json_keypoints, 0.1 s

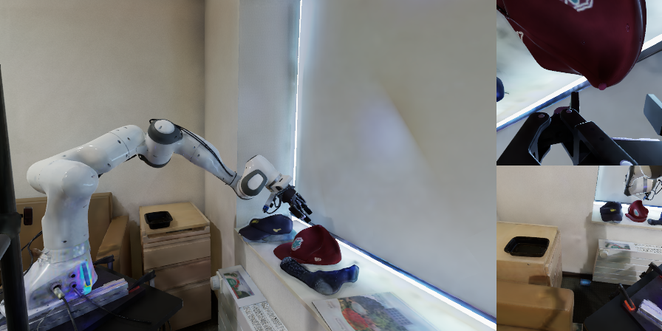R 643 -576 197, 24 -68 -69, 97 15 19, 68. Camera -366 -812 543, 88 46 -13, 47 -88 1
{"arm": {"points": [613.7, -494.4, 280.7, 600.2, -582.5, 189.2, 685.4, -569.0, 205.7]}}

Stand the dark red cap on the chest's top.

{"arm": {"points": [619.6, -494.1, 278.2, 607.5, -583.4, 187.7, 692.1, -568.9, 204.4]}}
